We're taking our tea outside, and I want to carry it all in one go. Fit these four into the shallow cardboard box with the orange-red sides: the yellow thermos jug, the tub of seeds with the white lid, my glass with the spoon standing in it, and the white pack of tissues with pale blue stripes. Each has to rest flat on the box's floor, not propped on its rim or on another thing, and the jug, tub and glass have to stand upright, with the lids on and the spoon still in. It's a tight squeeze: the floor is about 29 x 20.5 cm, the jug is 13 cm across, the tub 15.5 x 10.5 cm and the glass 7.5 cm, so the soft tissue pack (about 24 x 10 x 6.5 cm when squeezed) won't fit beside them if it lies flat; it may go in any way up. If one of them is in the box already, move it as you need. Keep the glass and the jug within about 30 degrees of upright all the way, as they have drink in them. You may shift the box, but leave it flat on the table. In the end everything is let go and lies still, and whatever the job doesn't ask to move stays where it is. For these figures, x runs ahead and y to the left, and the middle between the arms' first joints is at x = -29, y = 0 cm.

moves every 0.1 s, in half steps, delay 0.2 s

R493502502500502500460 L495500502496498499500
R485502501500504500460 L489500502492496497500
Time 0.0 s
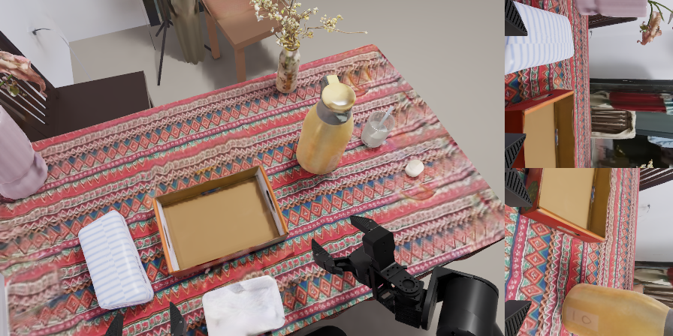C564 R547704307458560568586503551108e627682206 L442703265480528594598498521108e476677121

R465506503502508501460 L474492508487492495500e453506507
R451506506504512501460e461528520 L464492513480488495500e438516521
R431510503503512503472e451532525 L455486518474488495500
R427512504504514501482 L448486520471484492500
R425516501503512503492 L438482525472482495500
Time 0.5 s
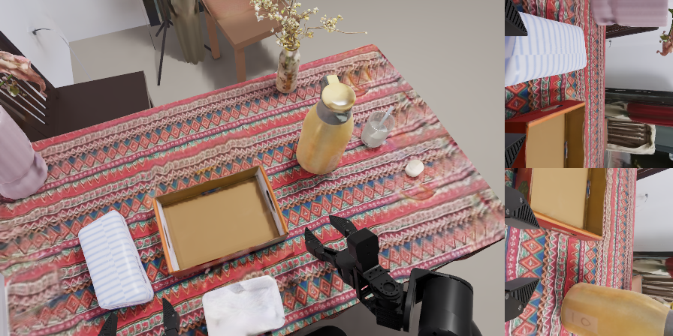C564 R539706308465559573591500542052e619687209 L436707265475546585595496530108e468682130

R427516502503510503500 L437488529472482495500e460578664
R441518500502508501500e463516527 L441492530477484494500e467558667
R447516500501506503500e475510529 L444498527480484495500
R465512503 L463500521487488495500
R478508501500502500500 L469504515492492497500e452494534
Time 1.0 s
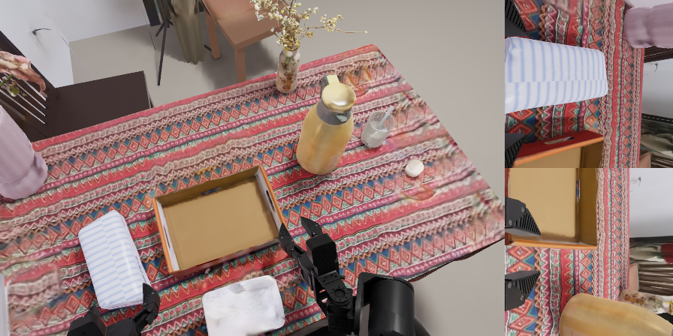C564 R526709309472557578594500533045e607693213 L425708270469567567590499543108e461696157

R491502501 L483504507
R496500501e503500510 L497504503
Re507498509
hold
hold
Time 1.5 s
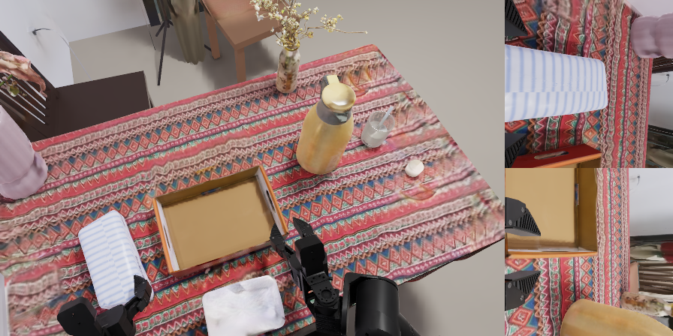C564 R522711310474556578595500532045e605694216 L420708272467571562588500547108e455697166

hold
R499504504
R497506508
R494512517 L496506505e469488481
R491516525e505500529 L494512511e459482473
R490520528e505498535 L490530518
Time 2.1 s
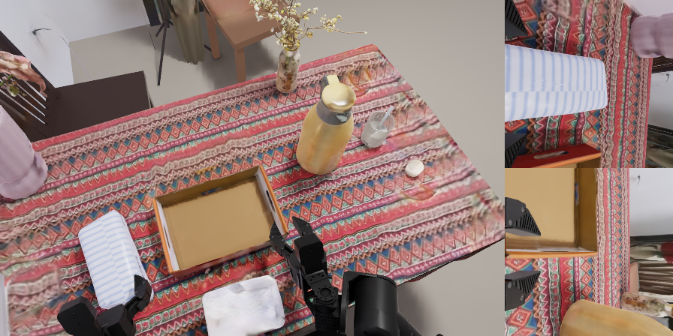C564 R522712311473556578595500532045e605694217 L420708273467571563588499547108e454696166

R491522533 L488540530
R489522530 L486544535e460482494
R492520529 L485544537e458482500
R492518529 L484546535
R490518528 L486540535
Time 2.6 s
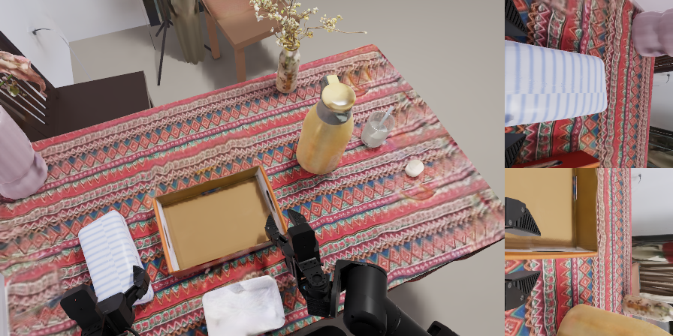C564 R519717318473556578595500532045e605694224 L415717280467571563588500547108e445692162

R491516526e498498529 L488530530
R490516522e501496528 L489524526
R496510518 L493516519
R496506511 L496508511
R498502506500502500460 L498502506500500500462
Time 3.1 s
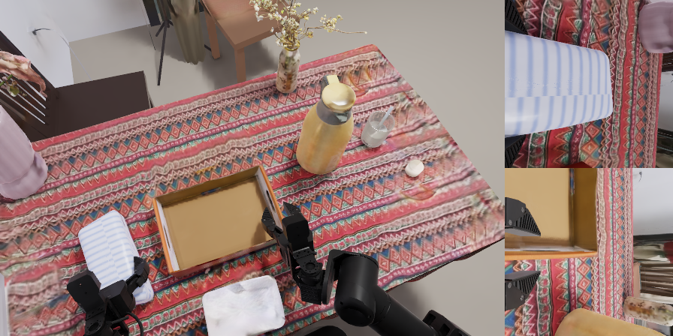C564 R517721324474556578595500532045e604693229 L413724286467571562588500547108e441691164

R499502502500502500460 L497498503500500500462
R498500499500500500464e504498506 L499496504500500500466
R500500500500500500483 L499498502499500502478
R500500500500500500490 L500500500499500502480
R500500500500500500490 L500500500500500500480
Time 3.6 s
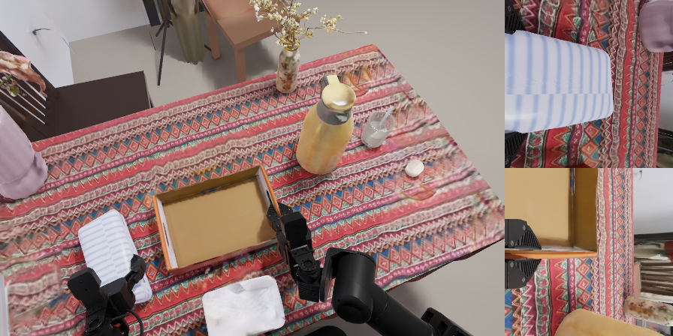C564 R517722325474556578595500531010e603693230 L412725287467571562588500547091e441691166

R500500500500500500490 L500500500500500500480
R501500503500498500490 L498492499
R501500504500496500490 L498486499499502502490
R504500512500492500490 L499464502498506506490
R506500519500490500490 L499444504497508509490
R509498522500490500490 L497420509495516520490
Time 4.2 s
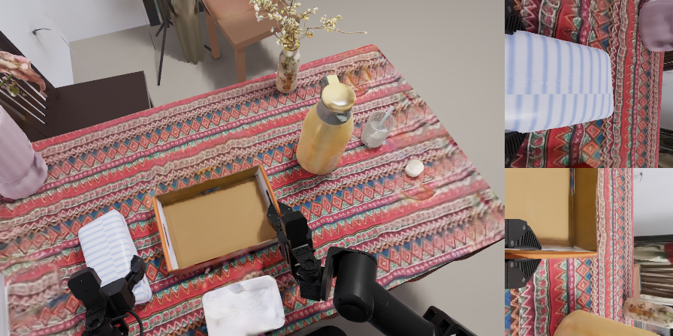C564 R517722326471556577594501534010e605693232 L413724286468572561589502545090e438689167

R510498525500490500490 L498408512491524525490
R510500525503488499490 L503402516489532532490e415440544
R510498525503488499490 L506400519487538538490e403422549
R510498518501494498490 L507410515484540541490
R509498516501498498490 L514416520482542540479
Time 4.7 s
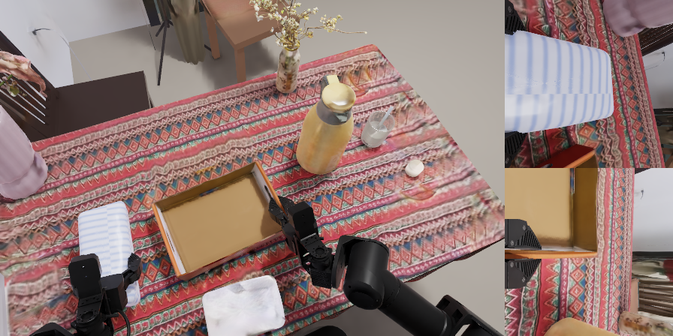C564 R517722330463556574589501545010e610690236 L414705288466572561594527521092e425678177

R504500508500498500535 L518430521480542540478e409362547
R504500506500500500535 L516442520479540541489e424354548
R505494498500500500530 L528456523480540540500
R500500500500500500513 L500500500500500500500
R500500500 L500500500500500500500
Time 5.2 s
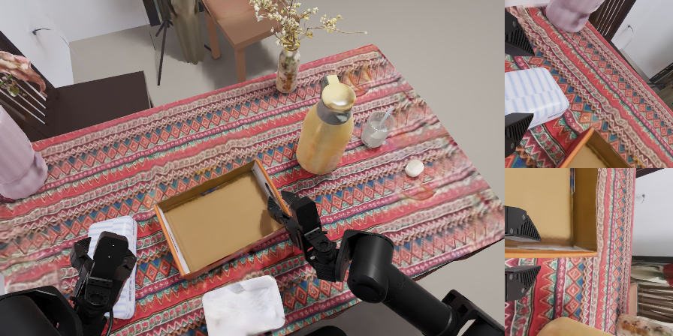C564 R518722332462556573589500546040e612689238 L420689292464571560580557480071e407654188

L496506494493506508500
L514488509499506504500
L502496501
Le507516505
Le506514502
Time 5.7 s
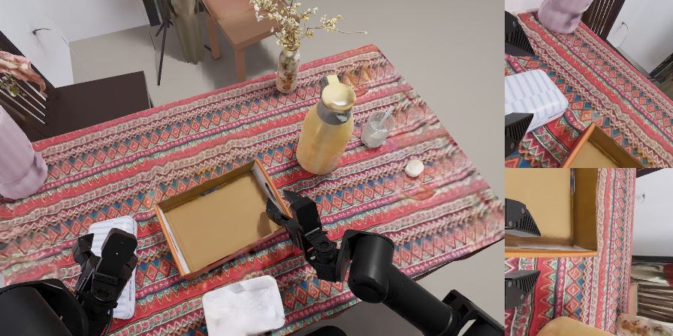C564 R519722332462556573589500546043e612689238 L420689292464571560580557481071e405648190

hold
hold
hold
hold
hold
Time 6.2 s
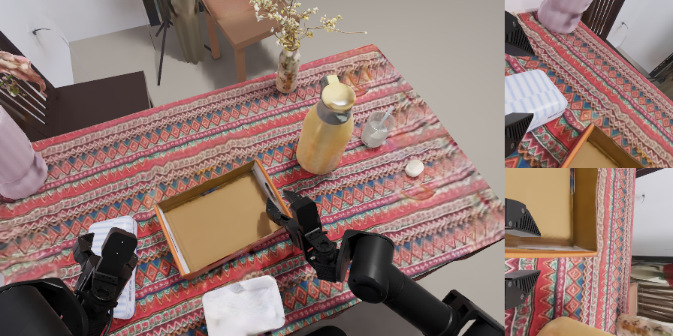C564 R518722332462556573589500546043e612689238 L420689292464571560580557481071e405649190

hold
hold
hold
R501496496 L498504495501500496538
R505490491 L497508490503498492538
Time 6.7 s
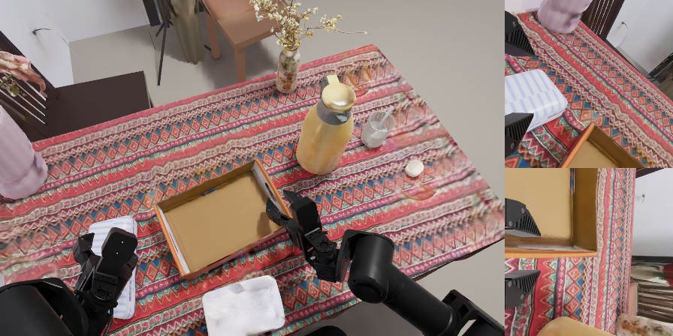C564 R518722332462556573589500546043e612689237 L420689292464571560580557480071e405648188

R514480479 L493514477505494485530
R519472471 L494522468507492479513e480458419
R523462466 L486532455509488474500e480440393
R528456463 L488542445509486469500
R537442479508506503540 L485544440507486467500
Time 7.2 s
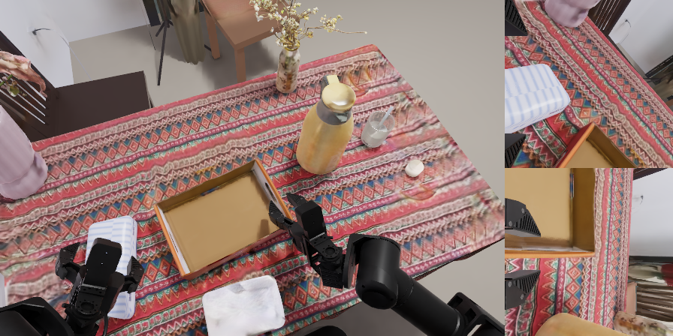C564 R521716326462556573589501546043e615688235 L418693287472572563589544489109e403641175

R544434496511510504540 L487544440508486465500
R554426515515514505540 L485548440507486467500
R562416530520516505537 L486554436507486467500
R565414538521518505526 L486546442506488470500
R564414541523518506515 L489542447503488473500
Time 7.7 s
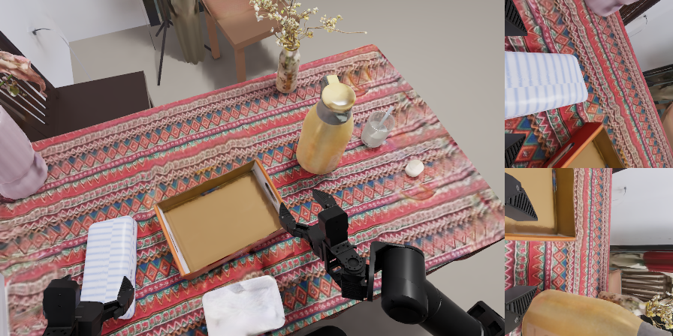C564 R532698326467547582593499538091e621686231 L415701275486571569599515504109e403620155

R561418545521518505506 L489528464502492482500
R557424548519518507500 L491520476501494490500
R554424553519516507500 L494510487
R551424554520516505500 L498506493
R545432547518514504500
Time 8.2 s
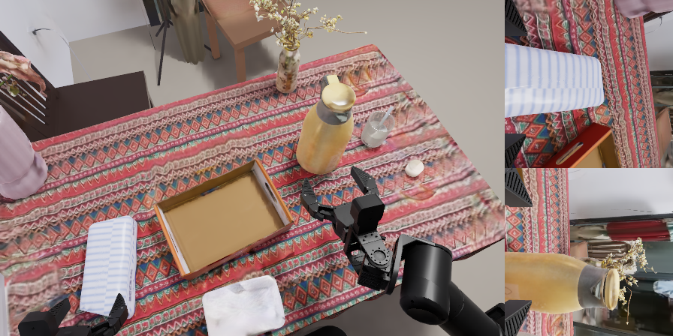C564 R547677338478529593597500523107e624684231 L413707267492571570599501511109e405613151

R538442543515512505500
R527460531509510503500
R520474522506506502500
R509490510
R505498504
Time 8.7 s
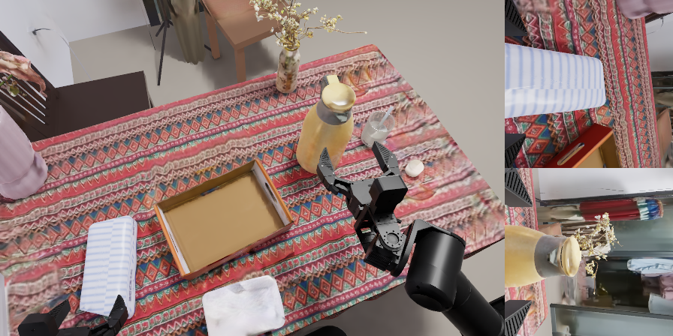C564 R555664347486518597599501514107e624684234 L413707267492571570599501511109e405613151

hold
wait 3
L498506506
L495514513
L495528528
L491538537
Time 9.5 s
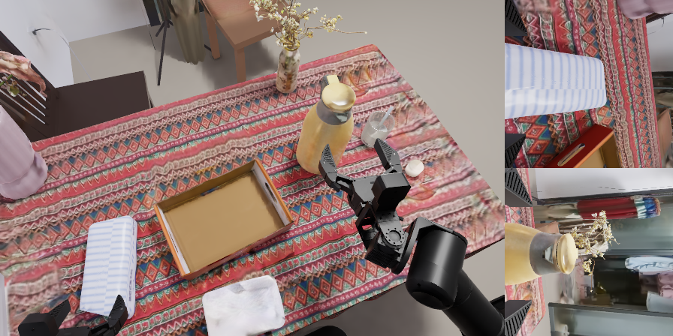C564 R555664347486517597599501514107e624684235 L413709268492571570599500511109e405616152

L491542544
L490542545
L492540546
L491536544
L491528539
